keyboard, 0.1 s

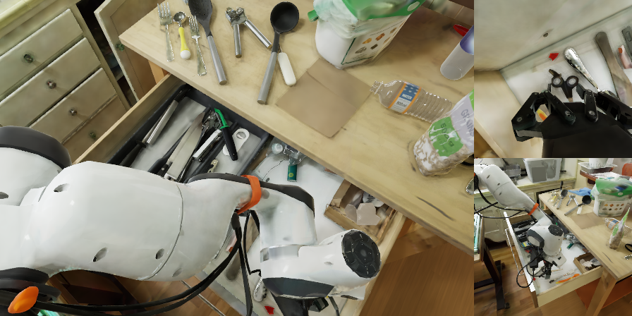R 132 800 65, -14 99 -4, -50 -3 87, 61. Camera 850, 0 89 45, 100 0 0

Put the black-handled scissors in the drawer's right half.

> f2 x40
